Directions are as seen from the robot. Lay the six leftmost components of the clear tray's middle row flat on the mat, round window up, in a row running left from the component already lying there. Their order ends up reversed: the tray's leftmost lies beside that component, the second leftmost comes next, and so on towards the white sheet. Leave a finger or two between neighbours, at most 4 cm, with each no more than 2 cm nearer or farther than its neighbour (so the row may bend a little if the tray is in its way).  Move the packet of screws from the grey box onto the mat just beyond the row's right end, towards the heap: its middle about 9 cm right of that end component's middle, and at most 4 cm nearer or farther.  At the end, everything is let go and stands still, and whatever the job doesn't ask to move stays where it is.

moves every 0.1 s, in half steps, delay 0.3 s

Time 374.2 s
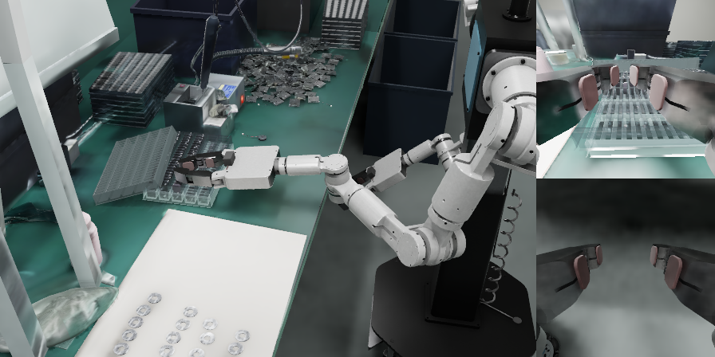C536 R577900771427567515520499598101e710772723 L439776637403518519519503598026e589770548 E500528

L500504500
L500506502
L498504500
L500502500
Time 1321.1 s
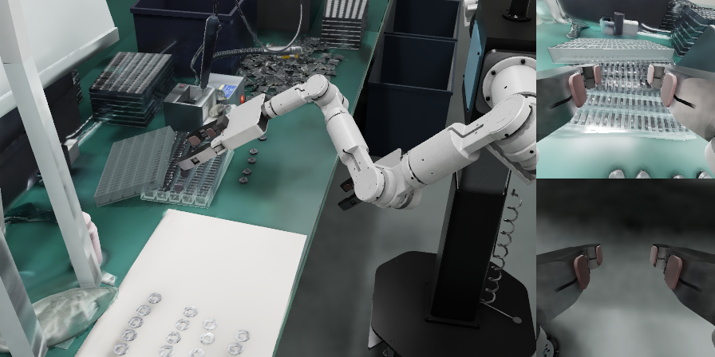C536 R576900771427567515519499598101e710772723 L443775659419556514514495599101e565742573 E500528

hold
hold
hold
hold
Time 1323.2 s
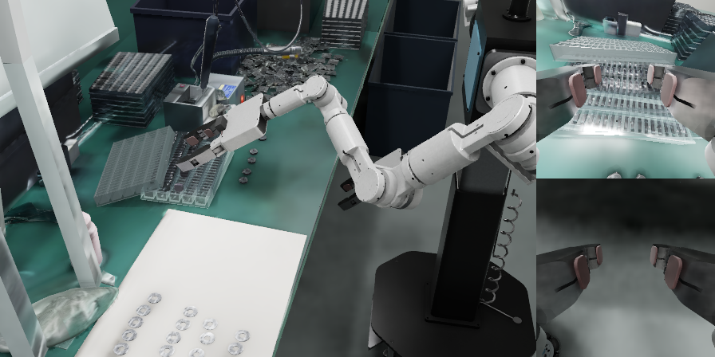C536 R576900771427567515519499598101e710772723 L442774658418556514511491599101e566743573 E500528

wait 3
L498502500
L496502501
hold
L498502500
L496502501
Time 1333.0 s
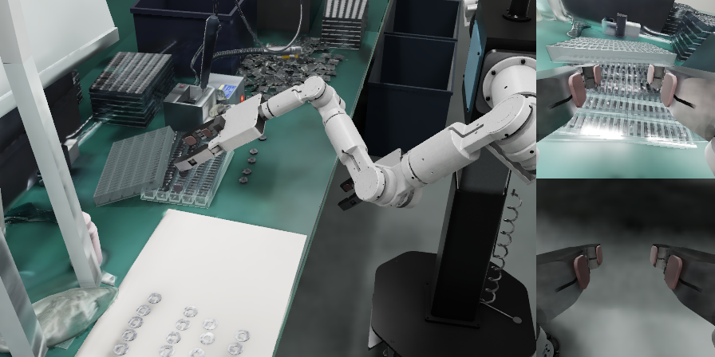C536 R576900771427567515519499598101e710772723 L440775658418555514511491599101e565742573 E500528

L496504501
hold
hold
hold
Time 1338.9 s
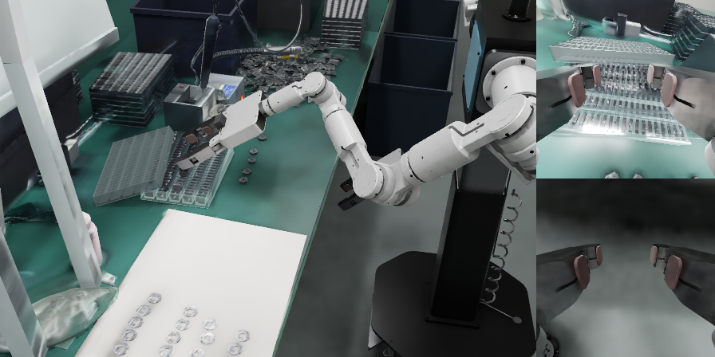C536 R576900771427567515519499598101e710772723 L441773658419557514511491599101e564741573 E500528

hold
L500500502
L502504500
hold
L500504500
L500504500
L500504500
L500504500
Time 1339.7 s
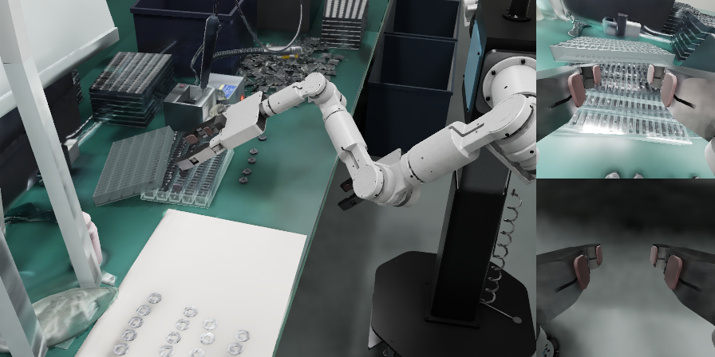C536 R576900771427567515519499598101e710772723 L441773658419557514511491599101e564741573 E500528

L500504502
L500506500
L500506500
hold
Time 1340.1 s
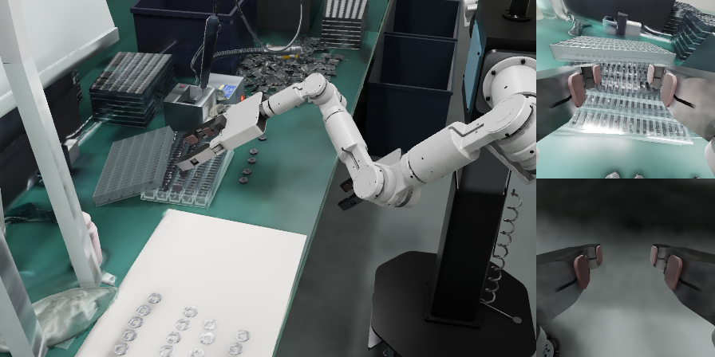C536 R576900771427567515519499598101e710772723 L441774658419556514511491599101e565741573 E500528

L500502500
L500504500
hold
hold
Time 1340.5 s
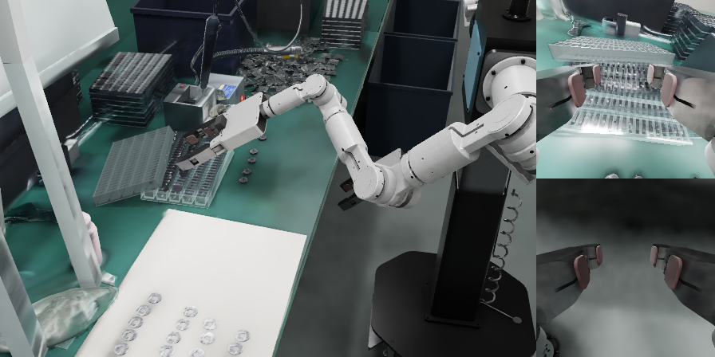C536 R576900771427567515519499598101e710772723 L441774659418556514511491599101e565742573 E500528

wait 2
L498502500500500498500
L494506499499500494500
L494504501498500492500
L494500501499500494500
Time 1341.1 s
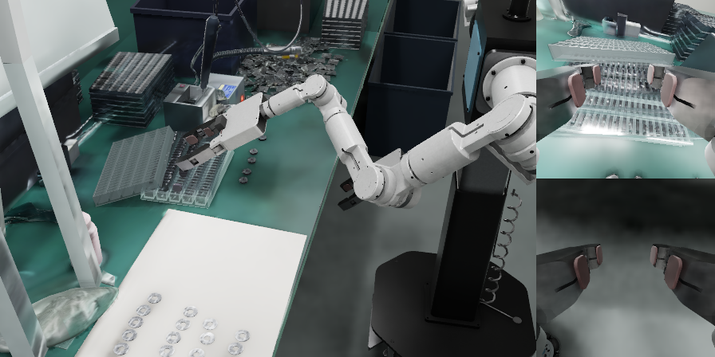C536 R576900771427567515519499598101e710772723 L441774659419556514511492599101e564740574 E500528

L494500501499500494500
L496500501498500492500
L496500501500500492500
L494500501501500494500
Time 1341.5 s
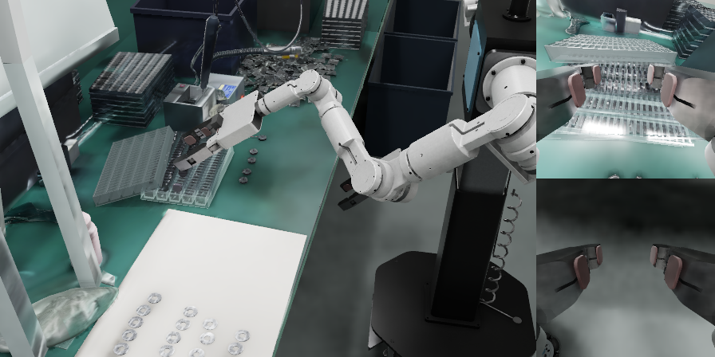C536 R576900771427567515519499598101e710772723 L439775659422561514511493599101e563737575 E500528

L494500501
L496500501e489484494
L498502500e488486492
L495502497
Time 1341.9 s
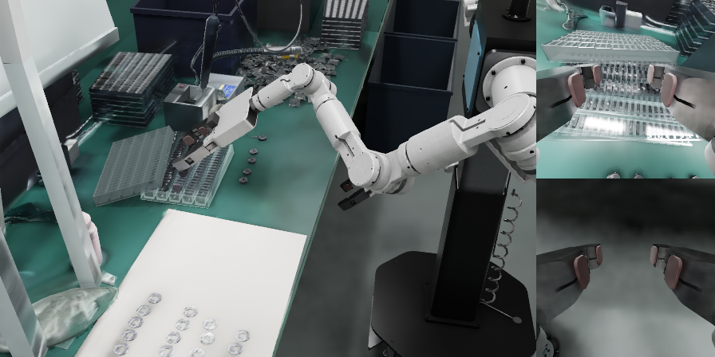C536 R576900771427567515519499598101e710772723 L439775659424564514511492599101e561733576 E500528

L498504498
hold
L502500500
L504498499
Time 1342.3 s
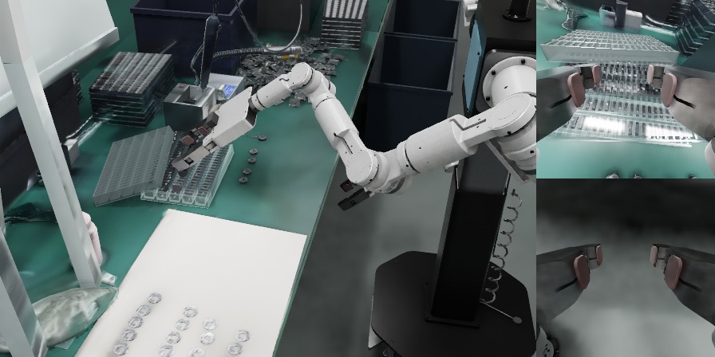C536 R576900771427567515519499598101e710772723 L438775659424564514511492599101e560732576 E500528

hold
hold
L498502500
L496504501
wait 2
L502500500
L504498499
hold
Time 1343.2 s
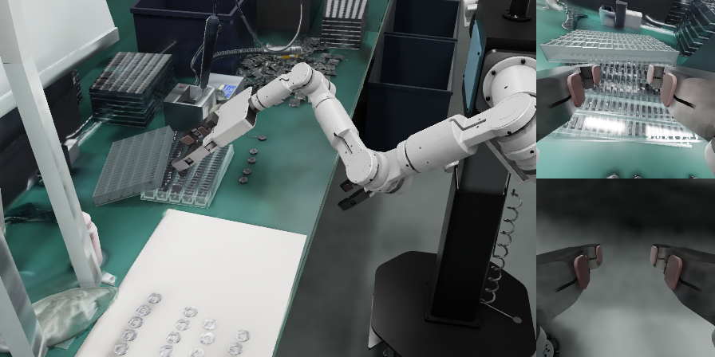C536 R576900771427567515519499598101e710772723 L438775659424564514511492599101e560732576 E500528

hold
L498502498
L496504501
hold
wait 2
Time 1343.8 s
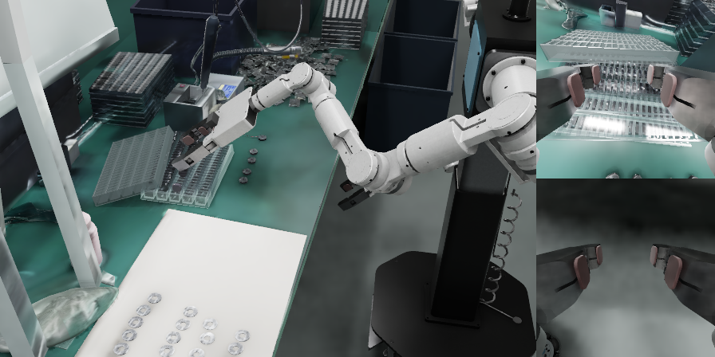C536 R576900771427567515519499598101e710772723 L438775659424564514511492599101e560732576 E500528

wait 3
L502500498
hold
L498496500
L494492501
L492488500
L490484500
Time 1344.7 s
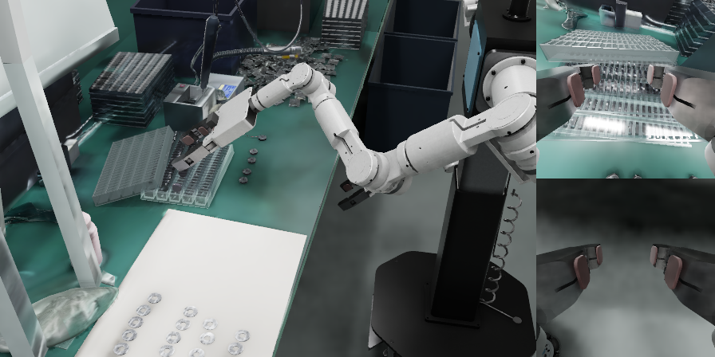C536 R576900771427567515519499598101e710772723 L438775659424564514511492599101e560732576 E500528

L492484500
L494484501
L500490500
L504494499500500502500e497498493
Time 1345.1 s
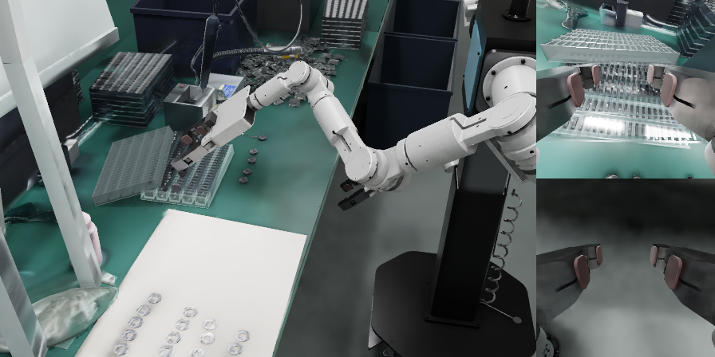C536 R576900771427567515519499598101e710772723 L437774659425564513510491599101e559730576 E500528

L506496499
L506496499499500504500
L504496499
L504498499
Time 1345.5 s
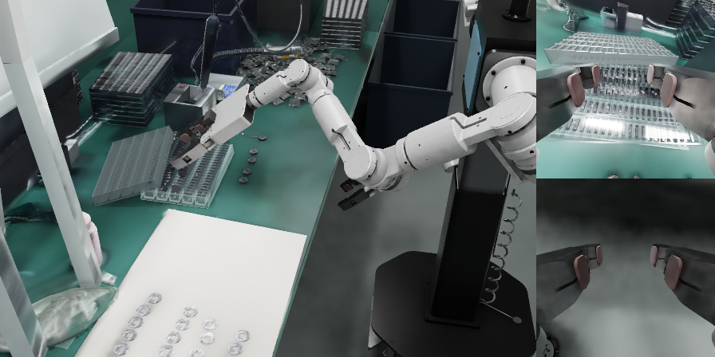C536 R576900771427567515519499598101e710772723 L437773659424564513510492599101e559730576 E500528

L504498499
L506498499501500504500
L504498497
L504502497
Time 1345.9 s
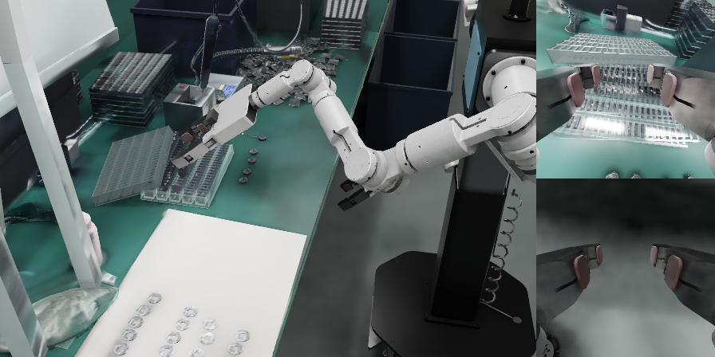C536 R576900771427567515519499598101e710772723 L438772659424563513510492599101e559731575 E500528

L504500499500500502500
L504500499
L506502497499500504500
L504500497e512522498
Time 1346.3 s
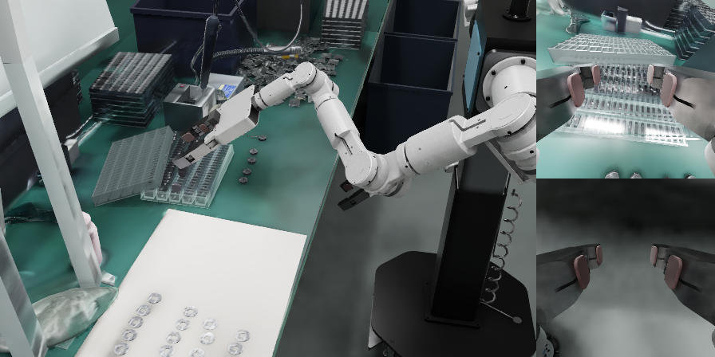C536 R576900771427567515519499598101e710772723 L439772659422561513510491599101e560733574 E500528

L504502499500502502500
hold
hold
hold
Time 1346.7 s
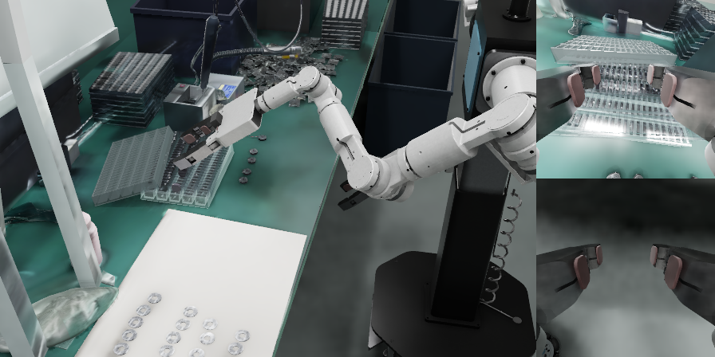C536 R576900771427567515519499598101e710772723 L440773658421560513510491599101e561735574 E500528

hold
L500500500
L498504502
L498504502
L498504500
L500506500
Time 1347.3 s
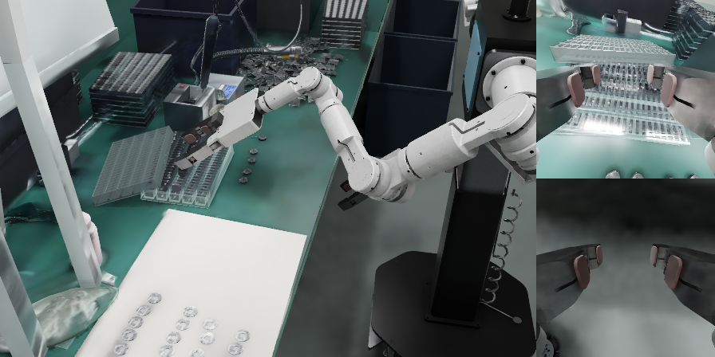C536 R576900771427567515519499598101e710772723 L440773659421559514511491599101e561736573 E500528

L500506500
L500504500
L500504500
L500504500
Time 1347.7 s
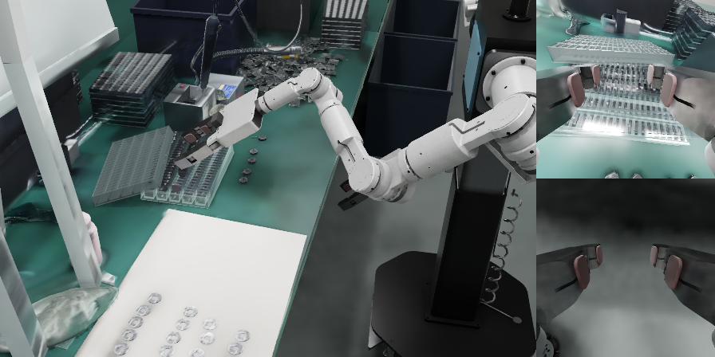C536 R576900771427567515519499598101e710772723 L440773659421559514511491599101e562737573 E500528

L500506500
Le507506507
L500504500e507506507
L502506500
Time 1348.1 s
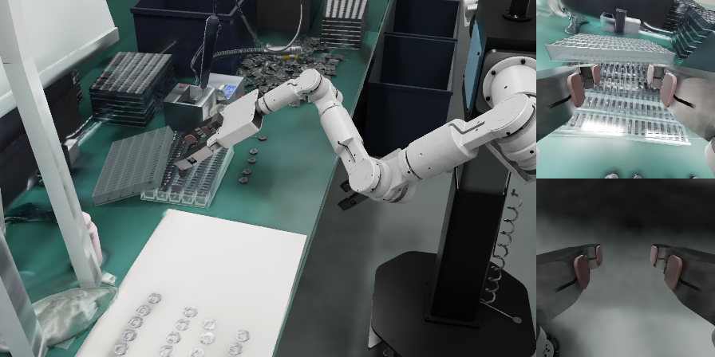C536 R576900771427567515519499598101e710772723 L440774659421559514511491599101e562737574 E500528

hold
hold
hold
hold
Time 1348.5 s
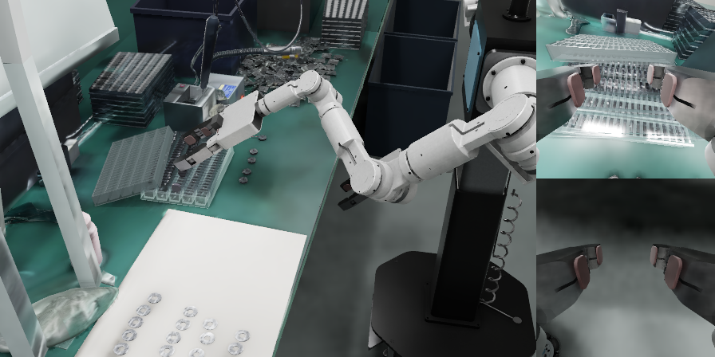C536 R576900771427567515519499598101e710772723 L440775659420559514511492599101e563738574 E500528

L499502504
L497502507
L498502502
L498502500500498498500
hold
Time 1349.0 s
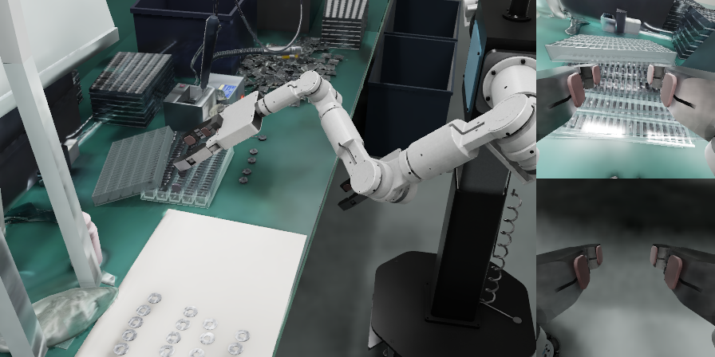C536 R576900771427567515519499598101e710772723 L439775659420559514512492599101e563738574 E500528

L498500502499500496500
L496502501
L496498501
L498500500502500498500
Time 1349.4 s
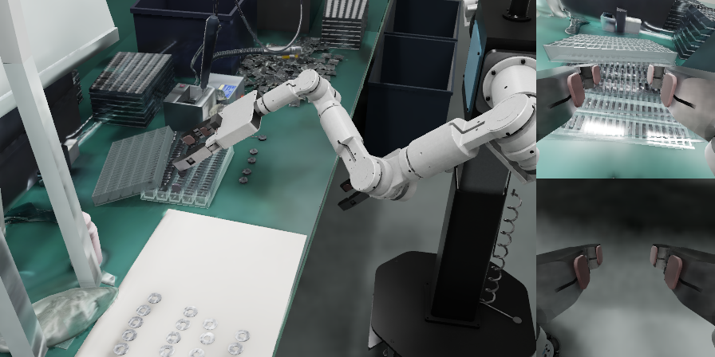C536 R576900771427567515519499598101e710772723 L439775659421560513511493599101e562736575 E500528

L496502501
L496502501
hold
L498502500
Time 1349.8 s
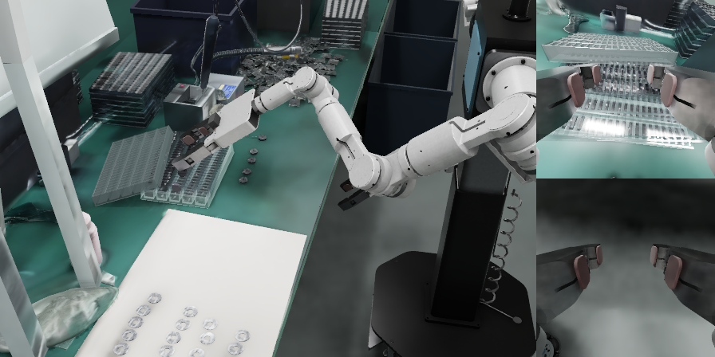C536 R576900771427567515519499598101e710772723 L438775659422561514511492599101e562735576 E500528

hold
hold
L502500500
L504498499
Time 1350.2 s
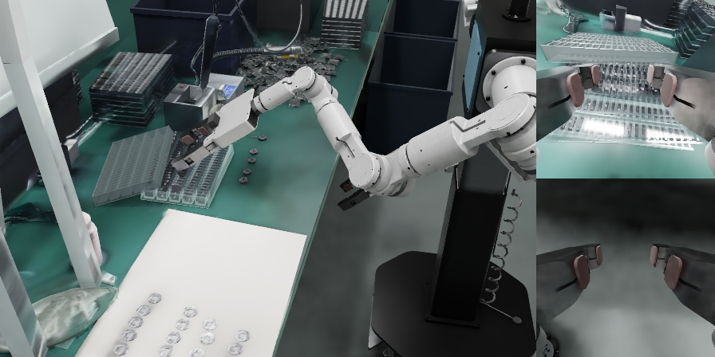C536 R576900771427567515519499598101e710772723 L438775660422561514511492599101e562735576 E500528

Le493494497
Le493492497
L498502498
L496502501
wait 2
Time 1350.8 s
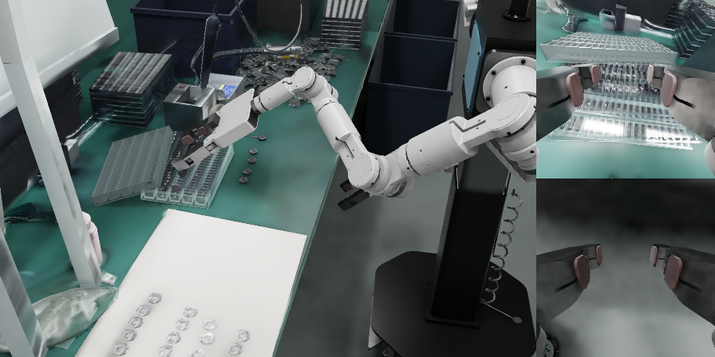C536 R576900771427567515519499598101e710772723 L438775660422561514511492599101e561734575 E500528

L502500500
L504500497
hold
hold
L498502500
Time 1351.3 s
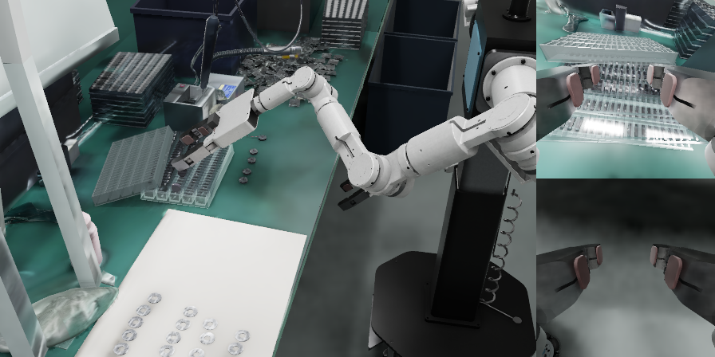C536 R576900771427567515519499598101e710772723 L438775660422561514511492599101e561734576 E500528

L496502501
hold
hold
hold
hold
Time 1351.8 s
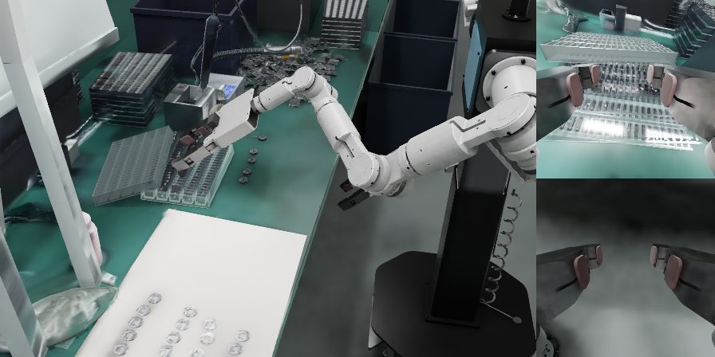C536 R576900771427567515519499598101e710772723 L438775660422561514511492599101e561734576 E500528

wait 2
L502500502
L504500501
L500496500
L496492501
L492488502
L490486500
L494484499
L496484501
L498488500
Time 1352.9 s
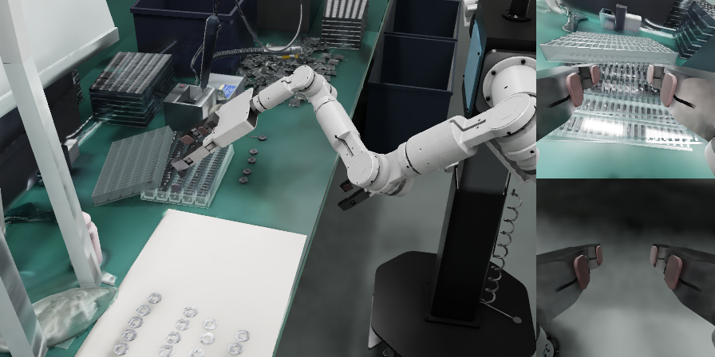C536 R576900771427567515519499598101e710772723 L437775660423562514510491599101e561733576 E500528

L504494499
L506496499
L504498499
L504498499498500502500
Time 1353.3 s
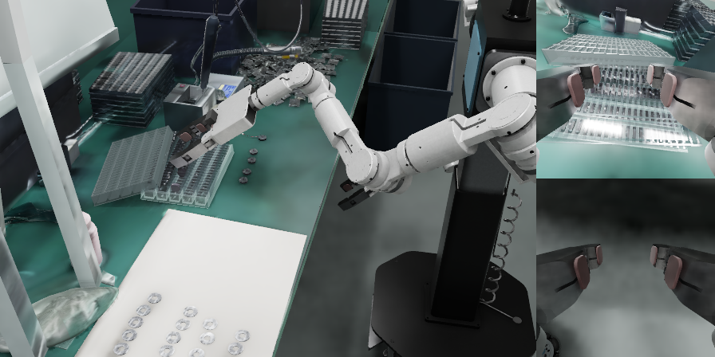C536 R576900771427567515519499598101e710772723 L437773660423562513510491599101e560732576 E500528

L506498499
L506498499
L504498499
L504498499500500502500
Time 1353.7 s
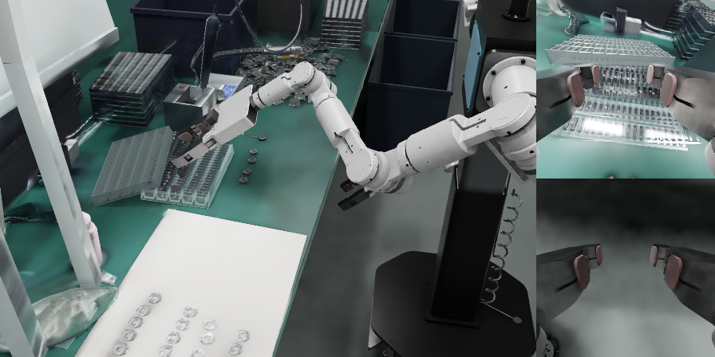C536 R576900771427567515519499598101e710772723 L438772660422561513510492599101e560733576 E500528

L504500499
L504502499501500504500
L504500499
L506502497
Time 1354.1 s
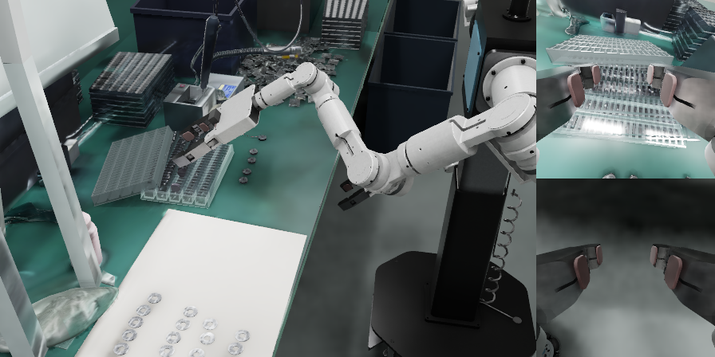C536 R576900771427567515519499598101e710772723 L439772660421560513510491599101e561734576 E500528

hold
hold
hold
hold
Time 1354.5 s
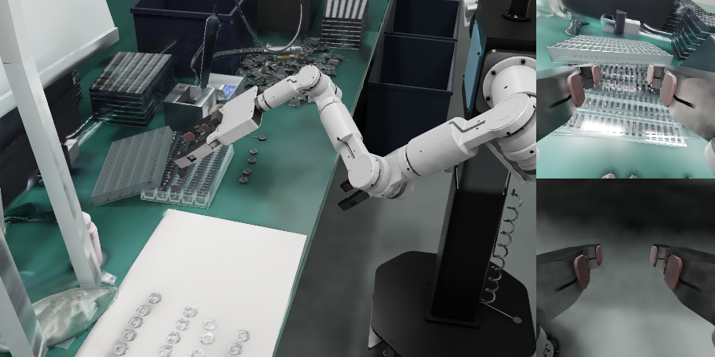C536 R576900771427567515519499598101e710772723 L440773660421560514510491599101e561735575 E500528

L498502498
L497504496
L497504496
L497502496
L497502496
L498504498
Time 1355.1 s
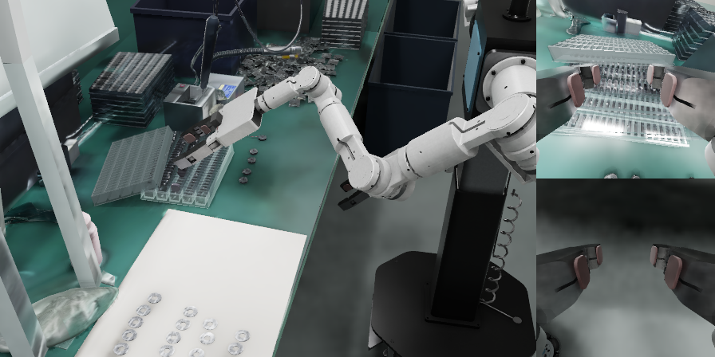C536 R576900771427567515519499598101e710772723 L440773659421560513510491599101e561736575 E500528

L500504498
L500504498
L500504500
L500506500
